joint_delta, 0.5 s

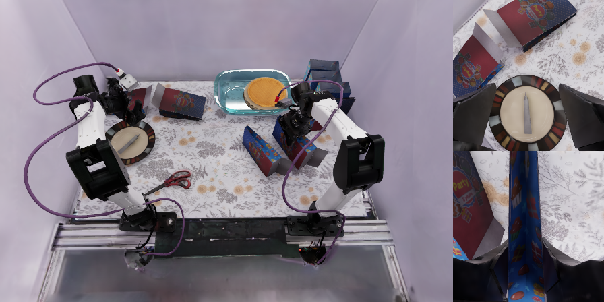R joints 12 95 76 -58 -7 -20, 303 -228 121, 18 16 -97, 55 -83 -4, 35. L joints 26 88 73 -40 46 54, 375 371 201, 67 -48 -56, -64 -76 -12, 91. Camera -220 27 942, 49 0 -87, 2 -100 1

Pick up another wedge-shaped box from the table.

R488478683319419387465 L466454501388572553494
